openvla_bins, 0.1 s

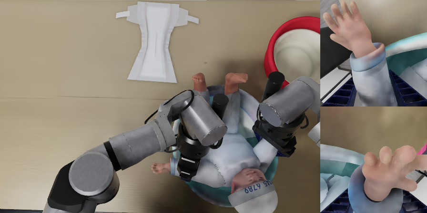R 345 129 827, 22 45 86, 64 60 -48, 62. L 88 198 805, -4 62 78, 32 -73 60, 61. Camera 970, -1 -14 -99

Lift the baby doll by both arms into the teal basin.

126 128 129 128 127 128 203 128 127 129 130 128 128 203
